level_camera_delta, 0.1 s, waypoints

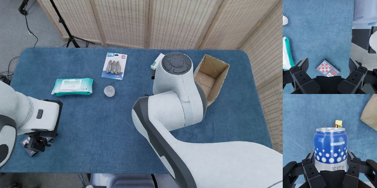R 93 655 215, 2 100 2, 100 -2 2, 62. L -279 551 95, -1 100 -1, -3 -1 -100, 85. Camera 860, 2 93 37, 100 -2 0

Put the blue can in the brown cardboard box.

R536478520497480502460
